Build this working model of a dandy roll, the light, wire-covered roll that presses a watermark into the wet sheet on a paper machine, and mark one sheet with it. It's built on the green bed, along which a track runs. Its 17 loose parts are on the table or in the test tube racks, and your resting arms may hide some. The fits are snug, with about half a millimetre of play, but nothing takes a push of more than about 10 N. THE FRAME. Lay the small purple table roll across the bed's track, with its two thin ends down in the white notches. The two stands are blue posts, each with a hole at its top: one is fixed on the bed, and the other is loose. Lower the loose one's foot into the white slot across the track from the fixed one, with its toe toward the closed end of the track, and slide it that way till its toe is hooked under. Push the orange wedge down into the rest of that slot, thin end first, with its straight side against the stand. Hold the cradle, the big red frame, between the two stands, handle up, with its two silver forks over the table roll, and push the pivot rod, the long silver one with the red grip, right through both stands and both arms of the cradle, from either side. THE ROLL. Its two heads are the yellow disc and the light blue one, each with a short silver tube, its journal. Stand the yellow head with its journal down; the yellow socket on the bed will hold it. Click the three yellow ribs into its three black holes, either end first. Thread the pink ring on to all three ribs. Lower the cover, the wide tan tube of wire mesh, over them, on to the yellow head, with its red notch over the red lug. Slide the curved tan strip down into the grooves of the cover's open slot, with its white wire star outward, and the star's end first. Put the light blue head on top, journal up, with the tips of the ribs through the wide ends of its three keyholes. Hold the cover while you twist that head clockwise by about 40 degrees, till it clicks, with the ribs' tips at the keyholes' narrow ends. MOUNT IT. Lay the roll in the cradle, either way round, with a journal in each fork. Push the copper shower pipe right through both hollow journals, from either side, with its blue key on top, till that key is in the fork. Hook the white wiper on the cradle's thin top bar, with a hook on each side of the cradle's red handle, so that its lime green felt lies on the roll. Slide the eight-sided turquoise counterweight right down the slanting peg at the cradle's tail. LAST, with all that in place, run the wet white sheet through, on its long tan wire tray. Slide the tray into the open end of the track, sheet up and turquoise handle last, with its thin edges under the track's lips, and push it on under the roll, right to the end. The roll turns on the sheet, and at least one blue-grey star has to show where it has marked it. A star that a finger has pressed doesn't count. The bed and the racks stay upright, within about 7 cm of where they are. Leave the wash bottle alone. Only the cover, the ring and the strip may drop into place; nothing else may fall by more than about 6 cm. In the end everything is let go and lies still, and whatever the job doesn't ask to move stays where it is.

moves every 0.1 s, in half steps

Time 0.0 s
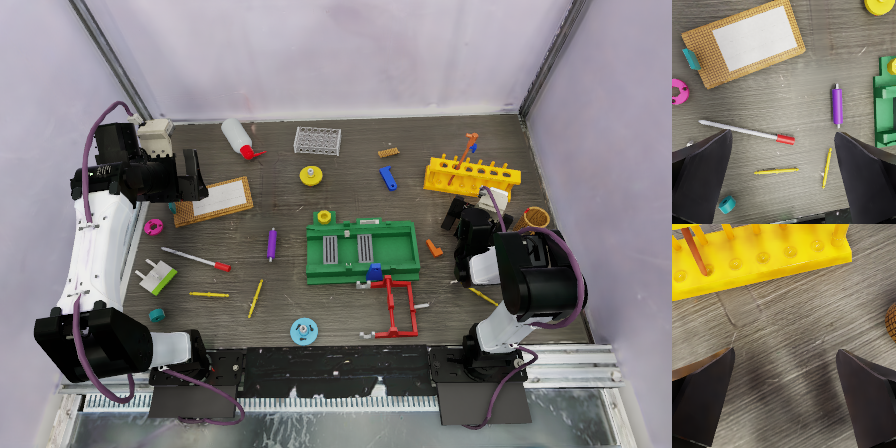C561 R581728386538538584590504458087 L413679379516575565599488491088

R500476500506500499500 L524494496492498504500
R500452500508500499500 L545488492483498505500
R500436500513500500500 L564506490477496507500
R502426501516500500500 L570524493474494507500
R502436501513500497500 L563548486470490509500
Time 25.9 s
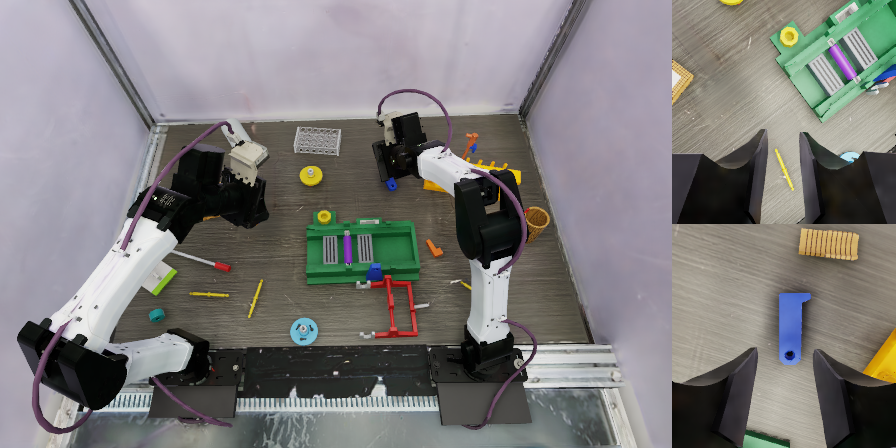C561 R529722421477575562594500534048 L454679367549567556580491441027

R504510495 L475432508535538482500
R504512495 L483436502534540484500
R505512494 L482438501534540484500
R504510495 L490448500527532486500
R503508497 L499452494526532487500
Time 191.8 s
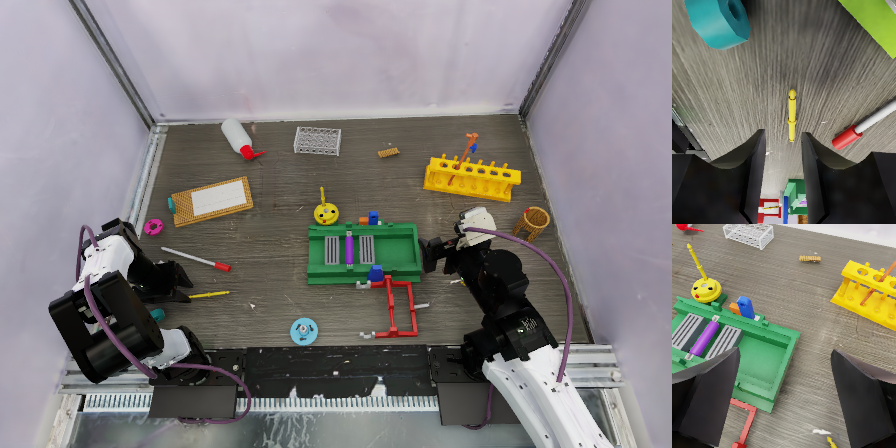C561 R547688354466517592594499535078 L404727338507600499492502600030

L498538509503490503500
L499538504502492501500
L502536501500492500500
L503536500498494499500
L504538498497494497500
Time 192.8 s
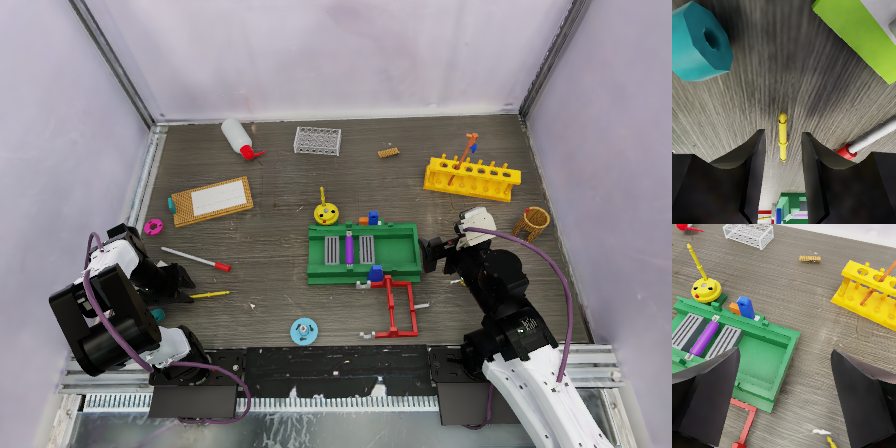C561 R547688354466517592594499535078 L403733339505600501490499599030

L507518495
L505518494
L505516494
L503510497
L502504501
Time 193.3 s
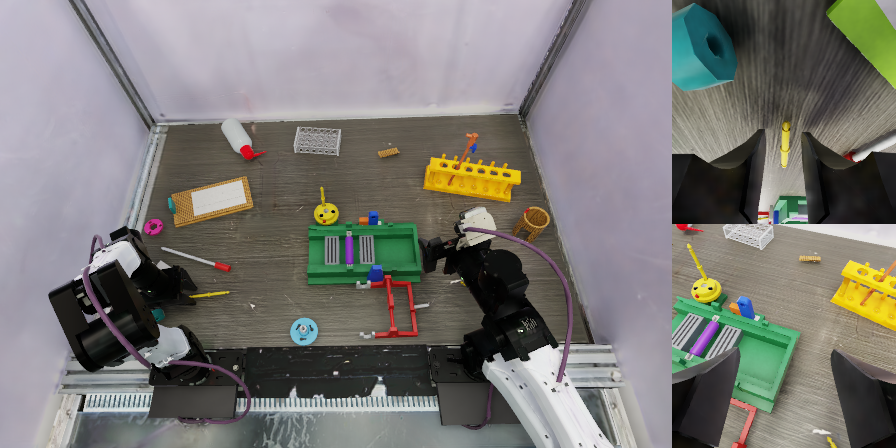C561 R547688354466517592594499535078 L404736338506600500488501599030

hold
hold
L501500498500502500470
L501500498500502500470
L501500498500502500480
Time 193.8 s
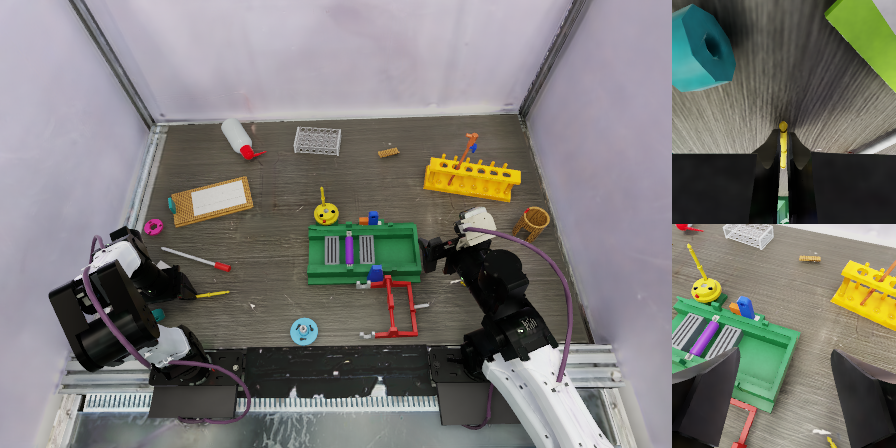C561 R547688354466517592594499535078 L404736339506600501487500599005

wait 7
L500476500506506505496
L500452500514512509496
L517426511520518516496
L538408523522522523496
L558412534522526530496
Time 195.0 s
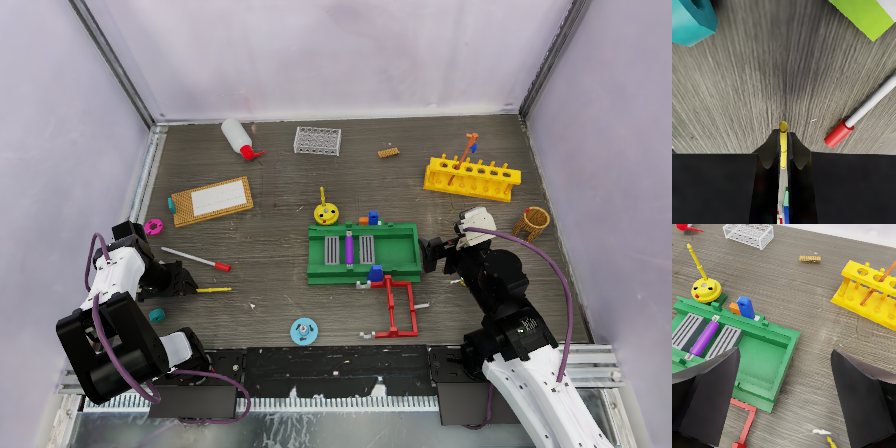C561 R547688354466517592594499535078 L408727341500599512499488599005

L560422541521522535496
L557436541521514538496
L550442543523508542496
L545444549527506543496
L541442557532504544496
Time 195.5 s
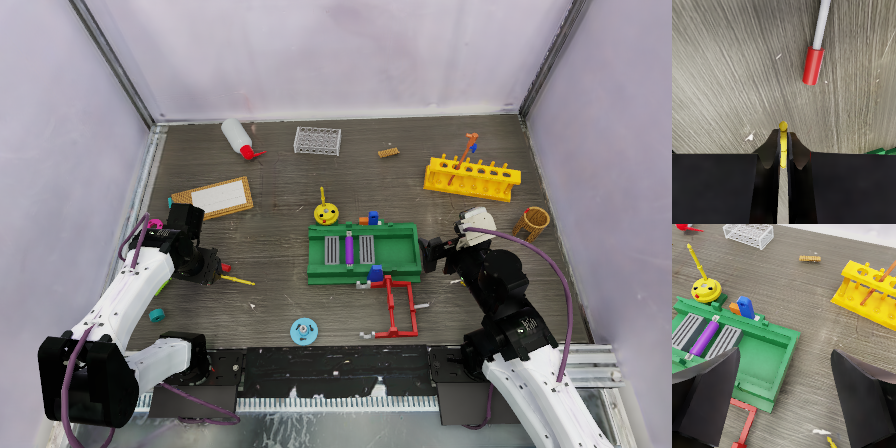C561 R547688354466517592594499535078 L424717347485596525525479594005

L541442561536504545496
L539444563536504545496
L541446564536506545496
L540444566539506544496
L543442568542508544500
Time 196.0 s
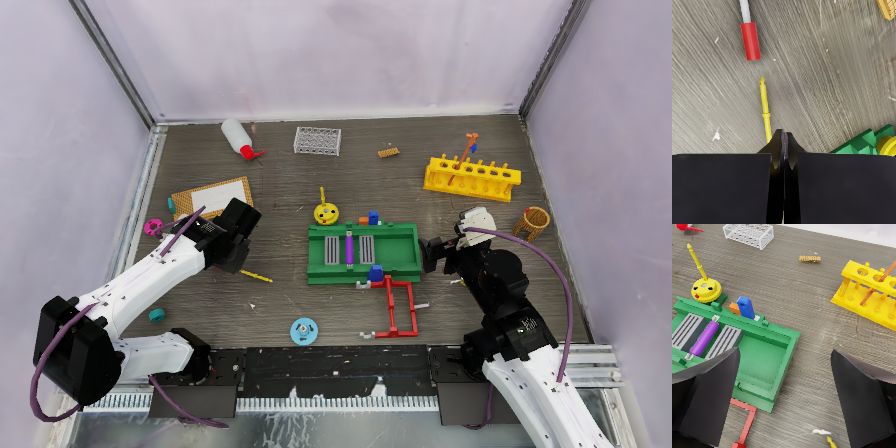C561 R547688354466517592594499535078 L437711355469585543544473585000

L544442567542510544500
L545442568542512544500
L500500500500500500500
L500500500500500500500
L489502491497496495500
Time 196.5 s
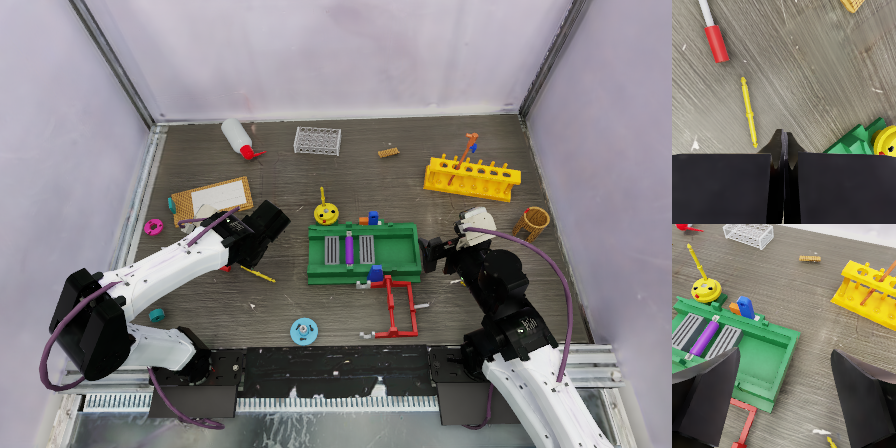C561 R547688354466517592594499535078 L442710359463578551553473580000

L507488503
L509488508
L507488508
L504488508
L504488508
L505488509
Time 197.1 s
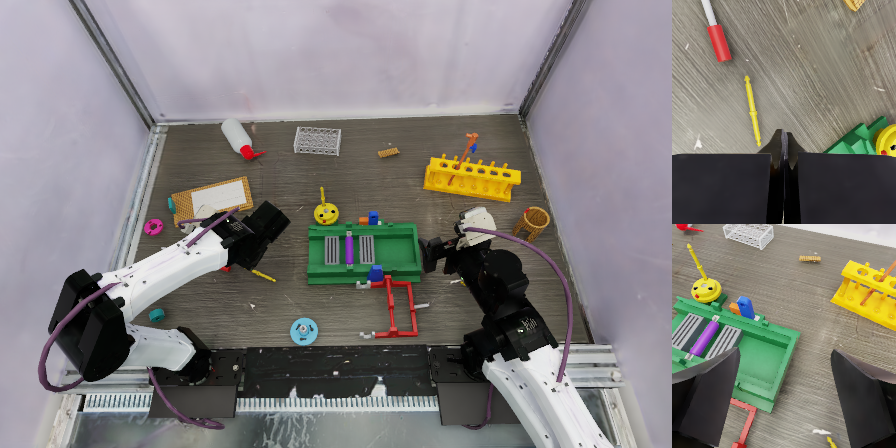C561 R547688354466517592594499535078 L443710358464578551553473580000

L504488508
L502492504
L497496503
L496498502
L496498502
L496498502
L514506486489494504531
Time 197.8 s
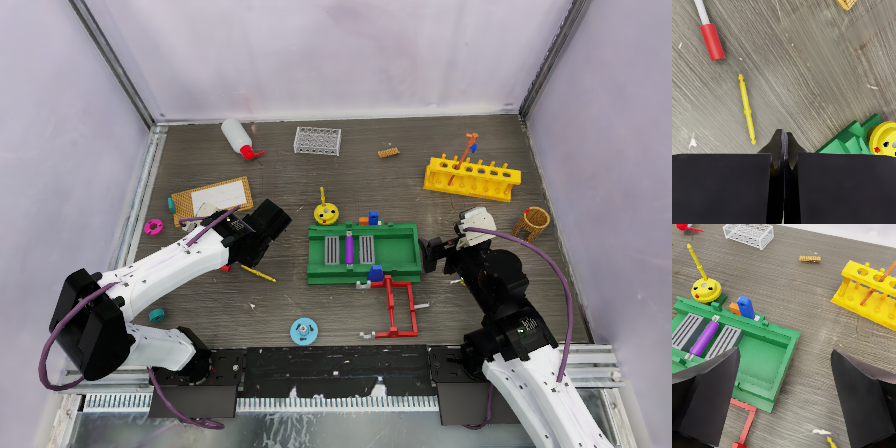C561 R547688354466517593594499535078 L444709359464578552554472580002

L531516471478486505531
L544528458465482508527
L539538449461478507500
L521534445463478504500
L512532448469480500500
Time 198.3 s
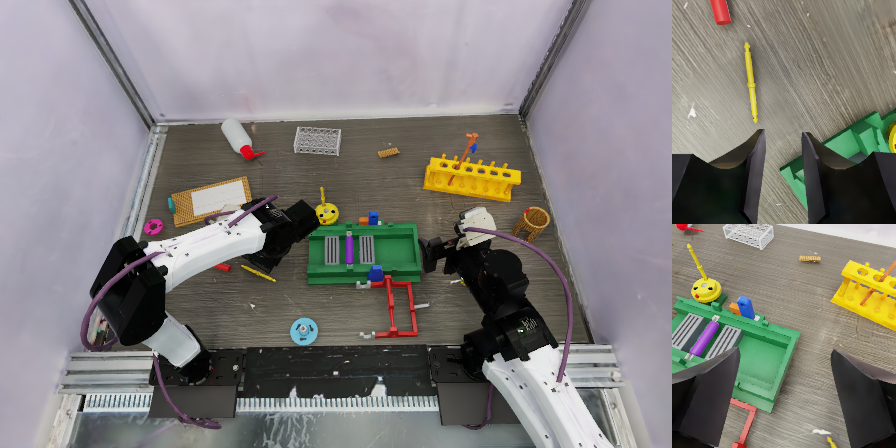C561 R547688354466517593594499535078 L452713356457582538549486586031

L505530453472482500500
L506530458474484500500
L506530464476488501500
L505520468482490501500
L501518473486492499500
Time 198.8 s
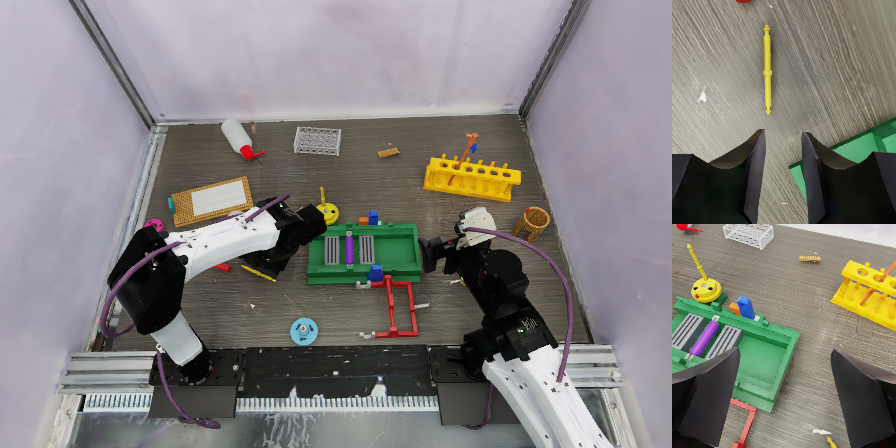C561 R547688354466517593594499535078 L454718353453584528543494590031

L497518475487494497500
L495522478486494499500
L493526477486494499500
L492528478487494500500
L492524481487494500500
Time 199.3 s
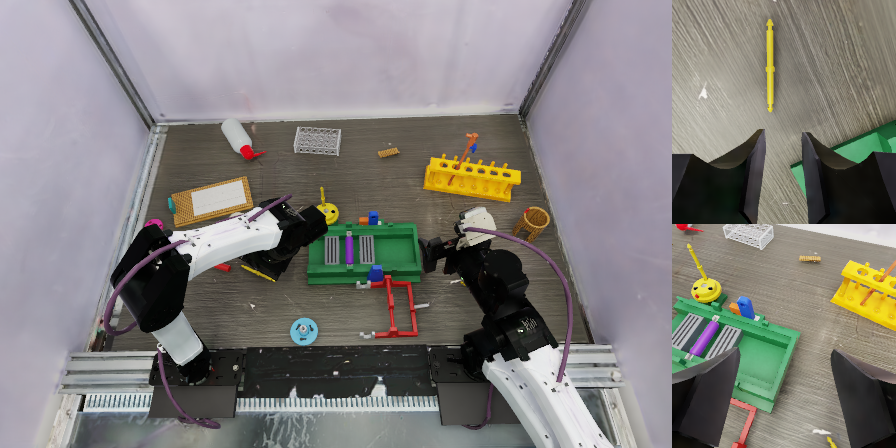C561 R547688354466517593594499535078 L454719352453585526543496590031

L492522481488496498500
L492520481488496498500
L492518481488496498500
L491516480490496500500
L491516480490496500500
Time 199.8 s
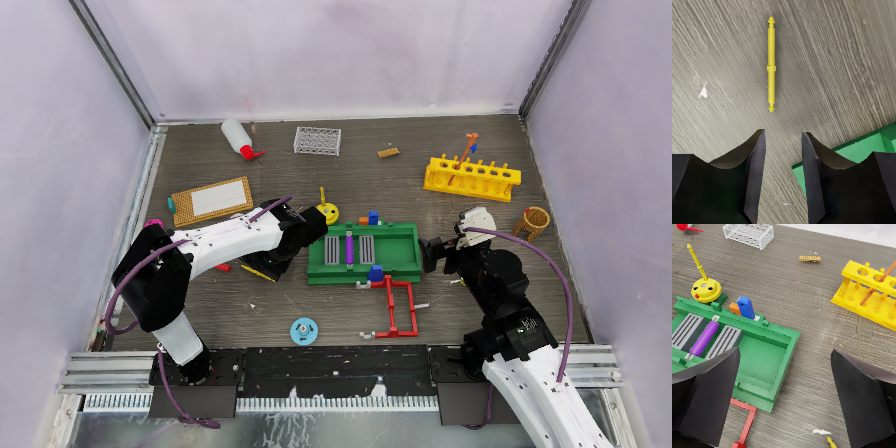C561 R547688354466517593594499535078 L454720351453585525542497591031

L491514482490496500500
L496508489493496499500
L498504496
hold
hold
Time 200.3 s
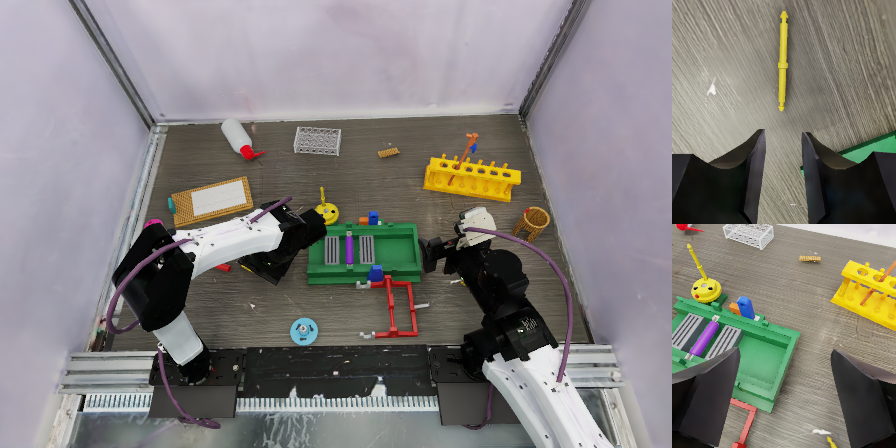C561 R547688354466517593594499535078 L454722349454586521541500591031

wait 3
L492512501
L487526503
L483540502500502503500
L487544507
L497532510506506499500
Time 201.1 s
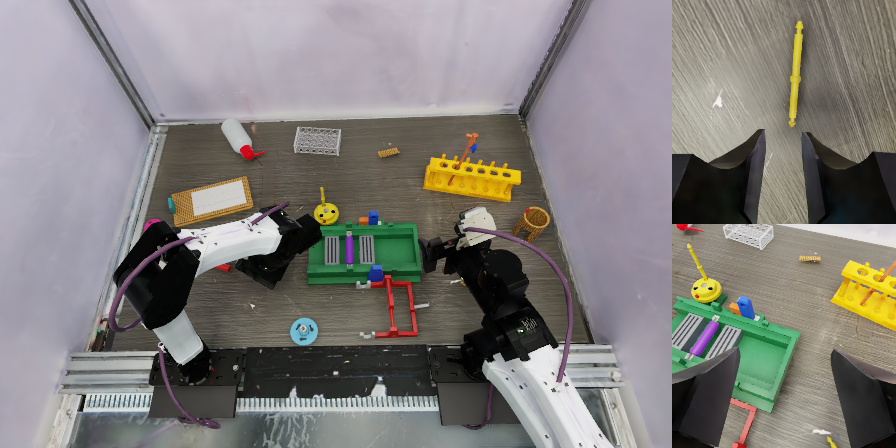C561 R547688354466517593594499535078 L450727348451586518539503592031

L499526517507506498500
L501522518507506498500
L495524519506506499500
L497518516504506501500
L497516516504508501500
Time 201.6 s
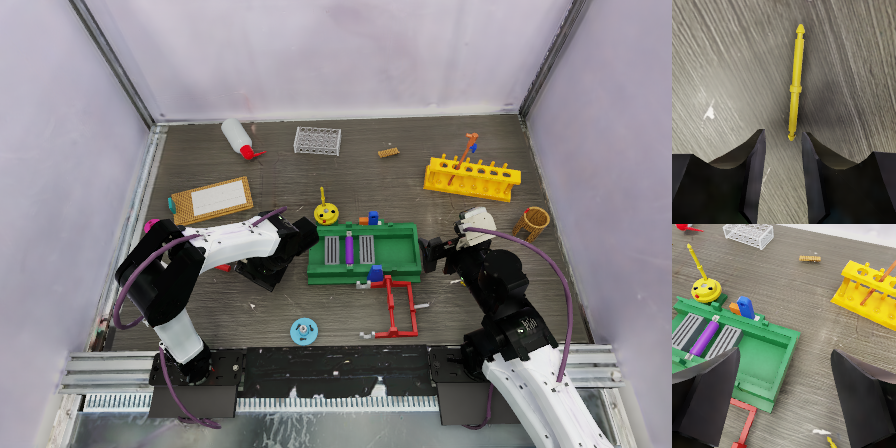C561 R547688354466517593594499535078 L449732349452586518539502592031

L497512516504508501500
L493514515504508501500
L493516515504506501500
L494516513504506501500
L497510513506506502500
